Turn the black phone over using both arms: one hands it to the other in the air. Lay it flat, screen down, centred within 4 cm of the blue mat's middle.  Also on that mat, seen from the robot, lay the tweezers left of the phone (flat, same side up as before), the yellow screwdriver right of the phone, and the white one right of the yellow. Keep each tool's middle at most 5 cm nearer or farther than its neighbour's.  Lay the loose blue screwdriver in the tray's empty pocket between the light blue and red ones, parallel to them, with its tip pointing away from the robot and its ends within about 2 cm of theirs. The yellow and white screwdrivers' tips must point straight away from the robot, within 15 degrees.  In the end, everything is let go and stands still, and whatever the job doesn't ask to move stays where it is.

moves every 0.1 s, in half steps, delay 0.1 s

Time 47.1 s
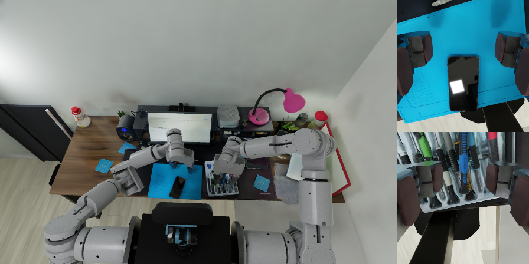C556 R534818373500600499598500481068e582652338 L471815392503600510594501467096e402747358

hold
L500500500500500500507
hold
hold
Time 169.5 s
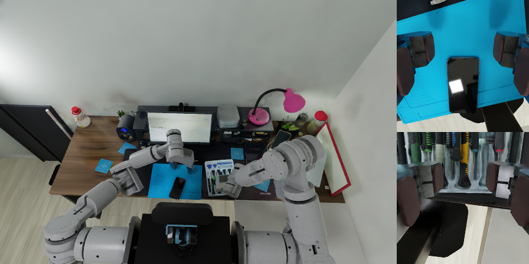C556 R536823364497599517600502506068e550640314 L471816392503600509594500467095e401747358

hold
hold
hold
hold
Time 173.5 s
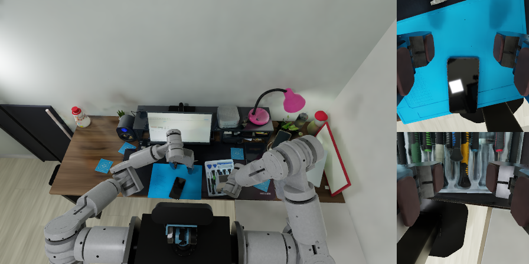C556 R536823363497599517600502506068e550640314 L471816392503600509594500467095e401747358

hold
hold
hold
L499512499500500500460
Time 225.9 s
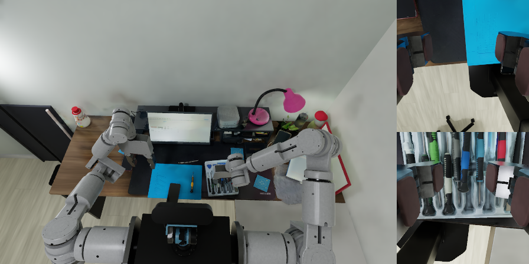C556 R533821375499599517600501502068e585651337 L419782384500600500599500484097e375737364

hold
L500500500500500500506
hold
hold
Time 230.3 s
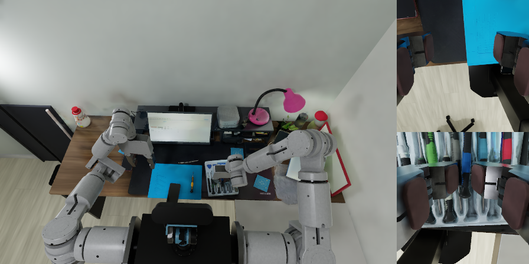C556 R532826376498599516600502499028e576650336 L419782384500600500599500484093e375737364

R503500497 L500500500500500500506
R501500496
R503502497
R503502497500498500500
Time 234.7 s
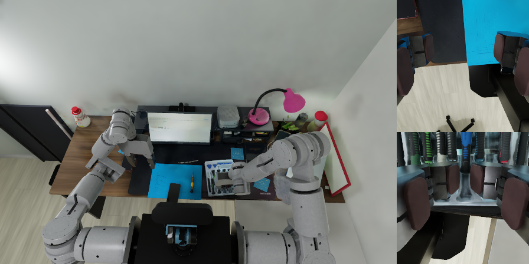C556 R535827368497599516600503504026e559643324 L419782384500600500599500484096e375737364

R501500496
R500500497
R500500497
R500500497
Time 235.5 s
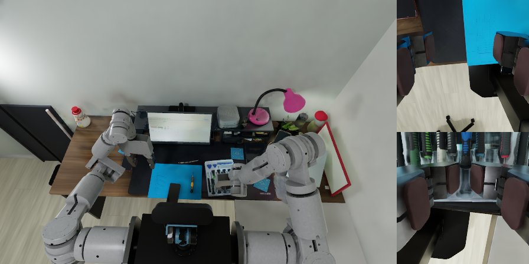C556 R535827366497599516600502504026e555643321 L419782384500600500599500484095e375737364

hold
hold
L500500500500500500506
hold
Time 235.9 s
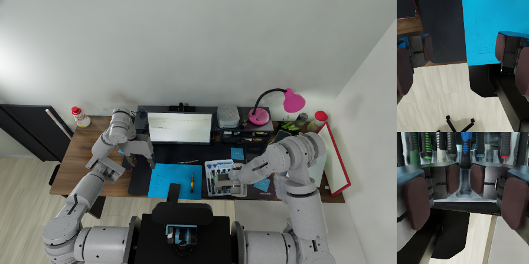C556 R535827366497599516600502504026e555643321 L419782384500600500599500484096e375737364

hold
L500500500500500500507
hold
hold
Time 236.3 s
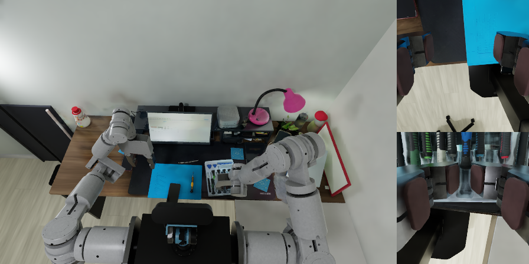C556 R535827366497599516600502504026e555643321 L419782384500600500599500484093e375737364

L500500500500500500505
hold
hold
hold
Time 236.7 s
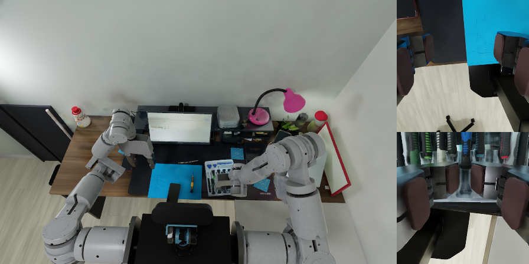C556 R535827366497599516600502504025e555643321 L419782384500600500599500484095e375737364

hold
hold
hold
hold
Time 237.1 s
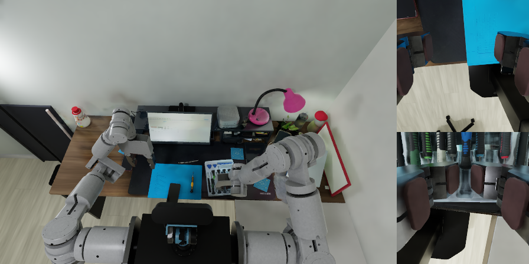C556 R535827366497599516600502504025e555643321 L419782384500600500599500484094e375737364

L500500500500500500505
hold
hold
L500500500500500500505
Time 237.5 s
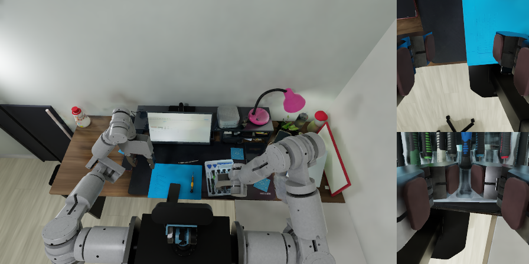C556 R535827366497599516600502504025e555643321 L419782384500600500599500484095e375737364

hold
hold
L500500500500500500507
hold
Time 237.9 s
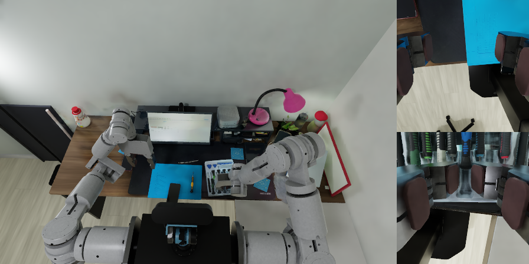C556 R535827366497599516600502504026e555643321 L419782384500600500599500484096e375737364

hold
L500500500500500500506
hold
hold
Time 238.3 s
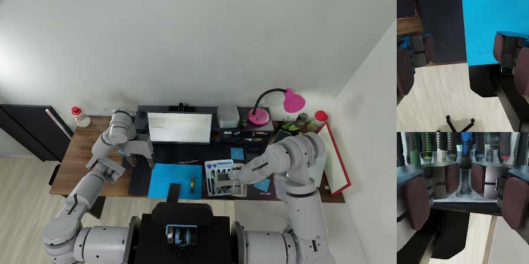C556 R535827366497599516600502504026e555643321 L419782384500600500599500484094e375737364

hold
hold
hold
hold
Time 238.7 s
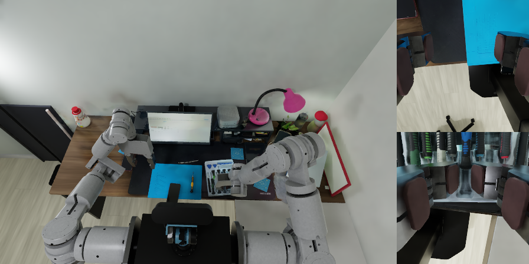C556 R535827366497599516600502504026e555643321 L419782384500600500599500484096e375737364

hold
hold
hold
hold
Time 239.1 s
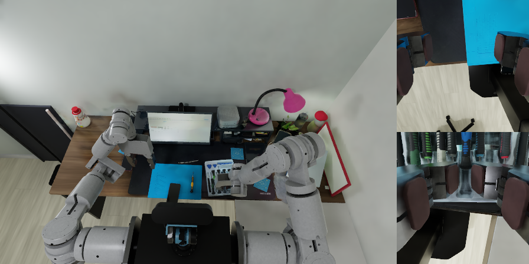C556 R535827366497599516600502504026e555643321 L419782384500600500599500484094e375737364

L500500500500500500505
hold
hold
L500500500500500500506
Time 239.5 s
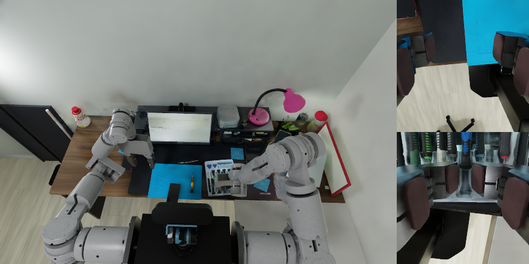C556 R535827366497599516600502504026e554643321 L419782384500600500599500484095e375737364

hold
hold
L500500500500500500507
hold
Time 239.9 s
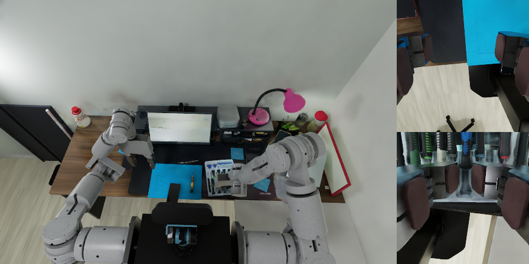C556 R535827366497599516600502504026e554643321 L419782384500600500599500484096e375737364

hold
L500500500500500500505
hold
hold
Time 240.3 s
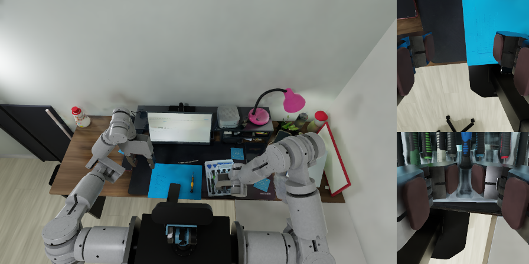C556 R535827366497599516600502504026e554643321 L419782384500600500599500484093e375737364

L500500500500500500505
hold
hold
hold
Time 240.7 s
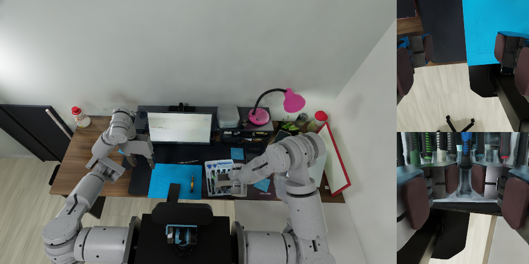C556 R535827366497599516600502504026e554643321 L419782384500600500599500484096e375737364

hold
hold
hold
hold
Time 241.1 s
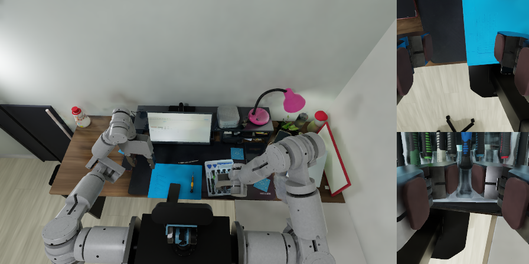C556 R535827366497599516600502504027e554643321 L419782384500600500599500484094e375737364

L500500500500500500505
hold
hold
L500500500500500500506
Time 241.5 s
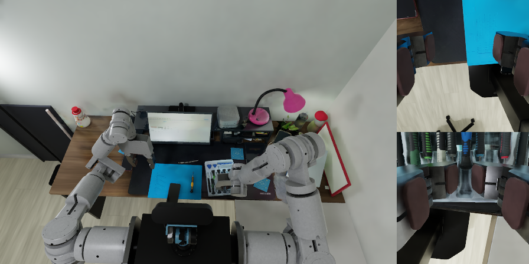C556 R535827366497599516600502504027e554643321 L419782384500600500599500484095e375737364

hold
hold
L500500500500500500507
hold
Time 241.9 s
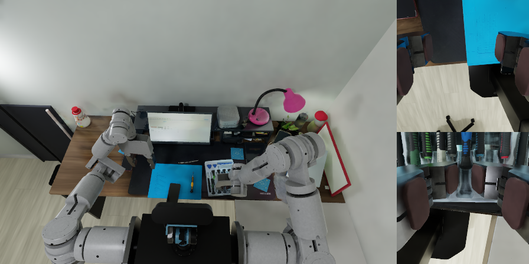C556 R535827366497599516600502504027e554643321 L419782384500600500599500484096e375737364

hold
L500500500500500500505
hold
hold
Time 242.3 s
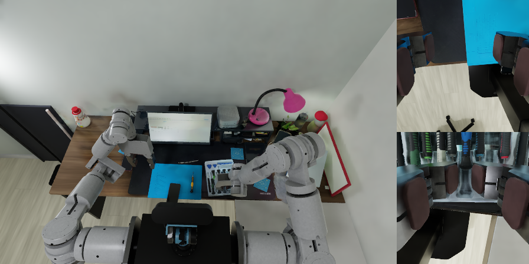C556 R535827366497599516600502504027e554643321 L419782384500600500599500484093e375737364

L500500500500500500505
hold
hold
hold
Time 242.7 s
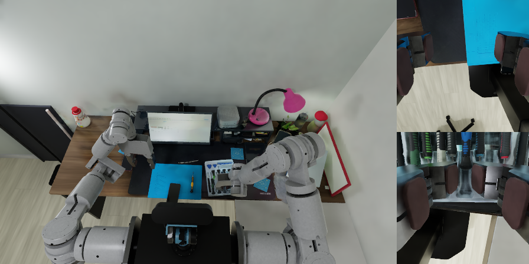C556 R535827366497599516600502504028e554643321 L419782384500600500599500484096e375737364

hold
hold
hold
hold
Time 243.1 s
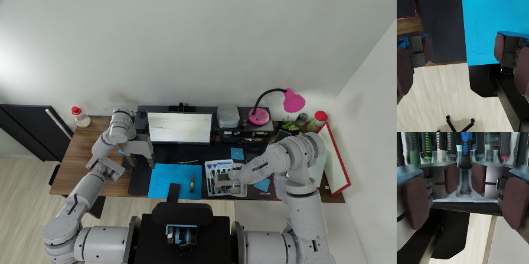C556 R535827366497599516600502504028e554643321 L419782384500600500599500484094e375737364

L500500500500500500505
hold
hold
L500500500500500500507
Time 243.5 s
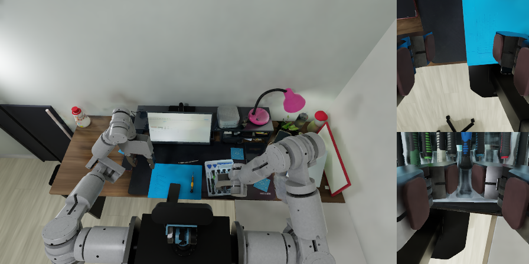C556 R535827366497599516600502504028e554643321 L419782384500600500599500484094e375737364

R500500503
R500500503500500500505
R500498503 L500500500500500500506
R500498506
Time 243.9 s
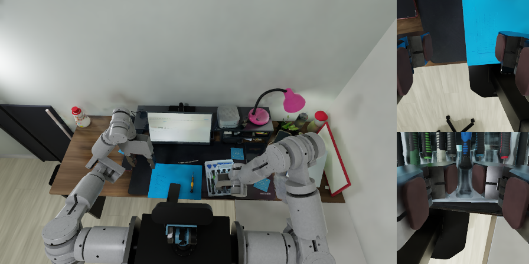C556 R535827366497599516600502504028e555643321 L419782384500600500599500484096e375737364

R500500506
R500500506 L500500500500500500505
R500498506
R500498506
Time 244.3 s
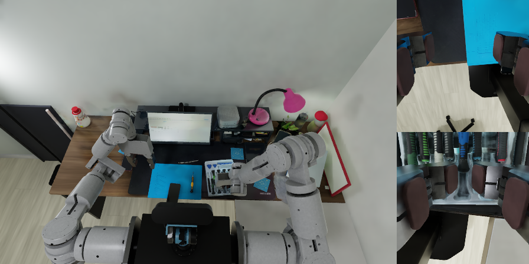C556 R536827367498599516600502504028e555643321 L419782384500600500599500484093e375737364

R500500506
R500500506
R500498506
R500498506
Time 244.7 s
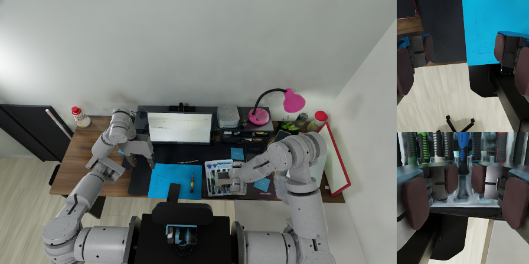C556 R536827368498599516600502504028e556643322 L419782384500600500599500484096e375737364

R500500506
R501500504 L500500500500500500505
R500498506501500499500
R499500504
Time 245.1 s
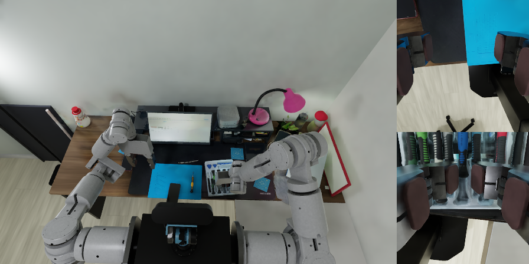C556 R536826369498599516600502504028e557643323 L419782384500600500599500484094e375737364

R500500503 L500500500500500500505
R500500506
R500500506
R500500506 L500500500500500500507
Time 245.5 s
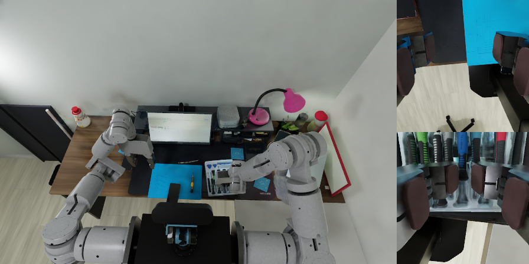C556 R536826370498599517600501504029e557644323 L419782384500600500599500484094e375737364

R500500506e513502510
R500500506
R501500504 L500500500500500500506
R501500504
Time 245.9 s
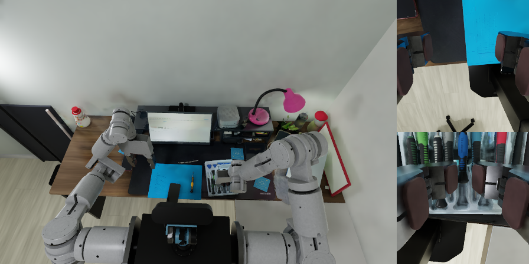C556 R536826371498599517600501505030e558644324 L419782384500600500599500484096e375737364

R500500506
R500500506
R499500504
R499500504
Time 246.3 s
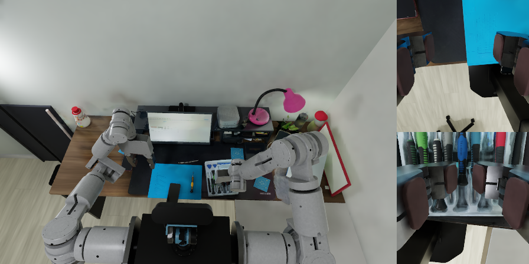C556 R536826372498599517600501504030e559644325 L419782384500600500599500484094e375737364

R500500506
R500500506
R500500506
R500502506
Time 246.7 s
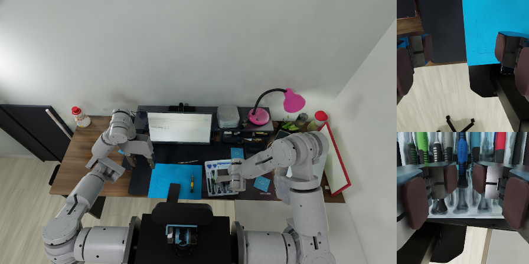C556 R536826373498599517600501504030e560645325 L419782384500600500599500484097e375737364

R500502506
R500500506 L500500500500500500505
R499500504
R499500504
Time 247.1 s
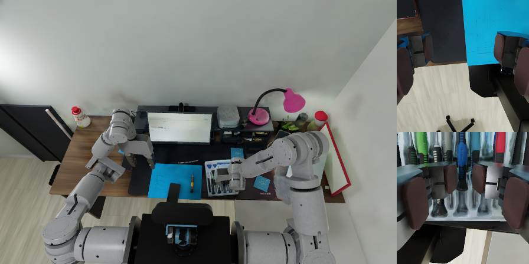C556 R535826374498599517600501504029e561645326 L419782384500600500599500484094e375737364

R500502506 L500500500500500500506
R500502506
R500500506
R501500504 L500500500500500500507
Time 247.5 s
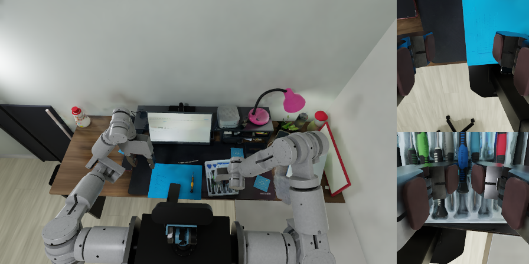C556 R535827375498599517600501504028e561645327 L419782384500600500599500484094e375737364

R500500503499500499491
R500500500499500499491
L500500500500500500505
hold
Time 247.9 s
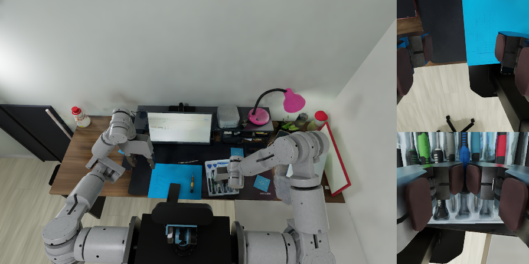C556 R535826375499599516600500505020e563646328 L419782384500600500599500484095e375737364

hold
hold
hold
hold
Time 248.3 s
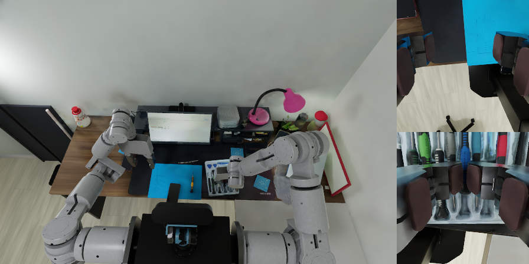C556 R535826376499599516600501505020e563646328 L419782384500600500599500484094e375737364

hold
hold
L500500500500500500505
hold
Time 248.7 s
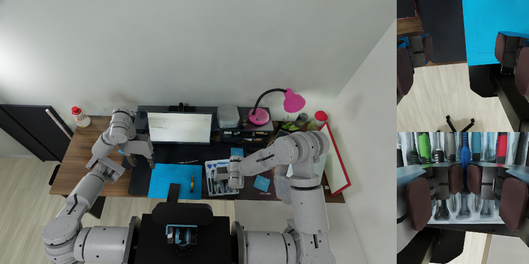C556 R535826376499599516600501505020e563646328 L419782384500600500599500484097e375737364

hold
L500500500500500500505
hold
hold
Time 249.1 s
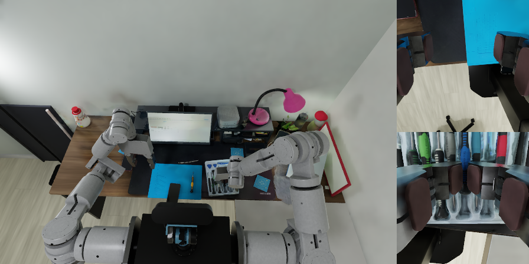C556 R535826376499599516600501505021e563646328 L419782384500600500599500484093e375737364

L500500500500500500507
hold
hold
L500500500500500500506
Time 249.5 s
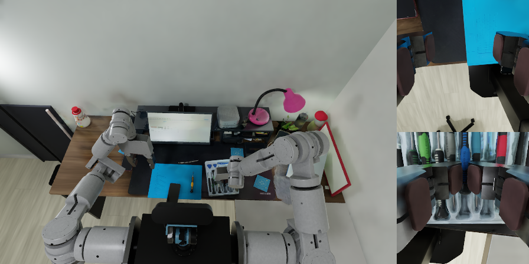C556 R535826376499599516600501505021e563646328 L419782384500600500599500484095e375737364

hold
hold
L500500500500500500506
hold
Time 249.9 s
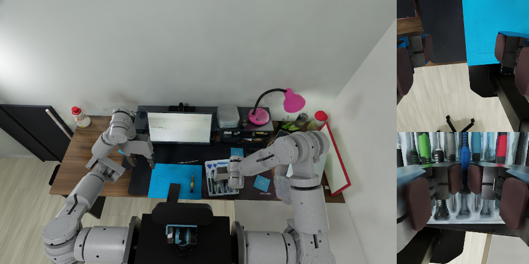C556 R535826376499599516600501505021e563646328 L419782384500600500599500484095e375737364

hold
hold
hold
hold
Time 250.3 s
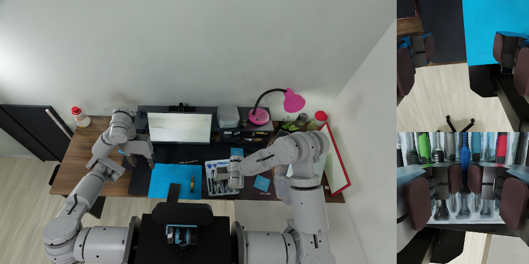C556 R535826376499599516600501505021e563646328 L419782384500600500599500484094e375737364

hold
hold
hold
hold
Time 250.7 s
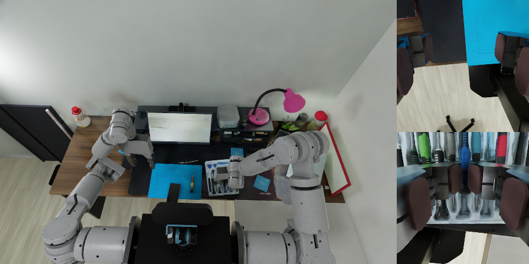C556 R535826376499599516600501505021e563646328 L419782384500600500599500484097e375737364

hold
L500500500500500500505
hold
hold
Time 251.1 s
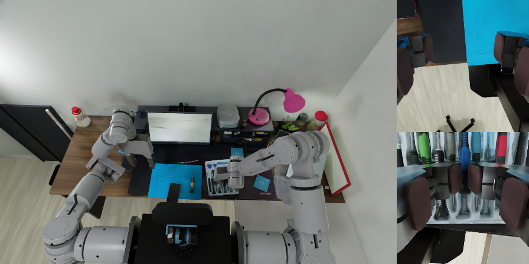C556 R535826376499599516600501505021e563646328 L419782384500600500599500484093e375737364

L500500500500500500507
hold
hold
L500500500500500500506
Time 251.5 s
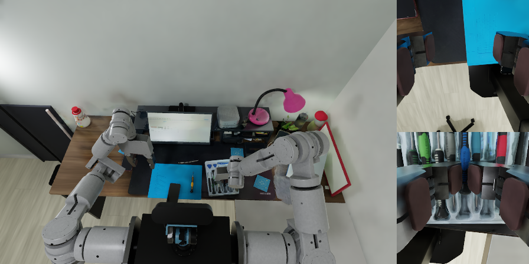C556 R535826376499599516600501505021e563646328 L419782384500600500599500484095e375737364

hold
hold
L500500500500500500506
hold
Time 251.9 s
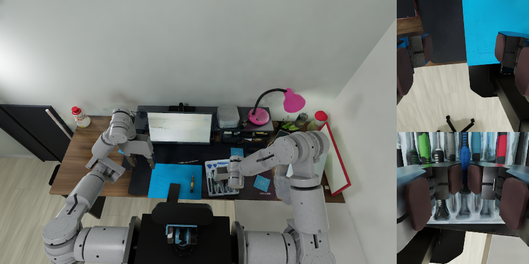C556 R535826376499599516600501505020e563646328 L419782384500600500599500484095e375737364

hold
hold
R500500500
R501502496
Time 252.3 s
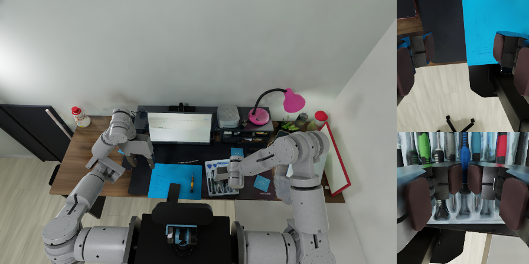C556 R535826376499599516600501505020e563646328 L419782384500600500599500484094e375737364

R500500494
R500500494
R500500497
R501500496
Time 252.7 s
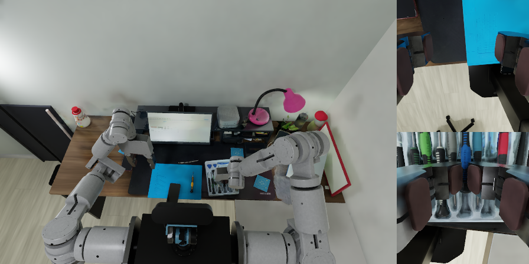C556 R535826375498599516600501505020e563646328 L419782384500600500599500484097e375737364

hold
R500500497 L500500500500500500505
R499500496
R499500496
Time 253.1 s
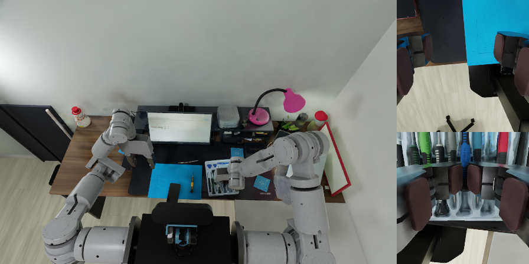C556 R535826374498599516600501505020e562645327 L419782384500600500599500484093e375737364

R500500494 L500500500500500500506
R501500496
R501500496
L500500500500500500507
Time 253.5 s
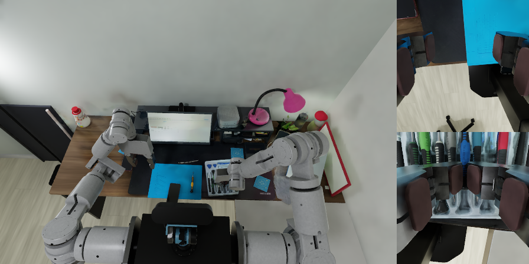C556 R535826373498599516600501505020e561645326 L419782384500600500599500484091e375737364

R500500497
R499502496
R499500496 L500500500500500500506
R500500494
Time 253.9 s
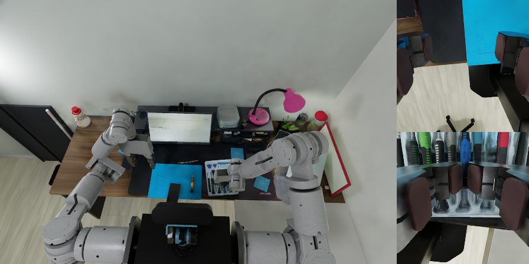C556 R535827372498599516600501505021e560645326 L419782384500600500599500484096e375737364

R501500496
R501500496
hold
R500500497
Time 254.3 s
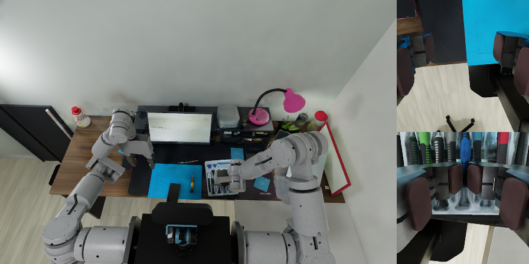C556 R535827371498599516600501505020e559644325 L419782384500600500599500484094e375737364

R499500496
R500500494
R501500496
R501500496
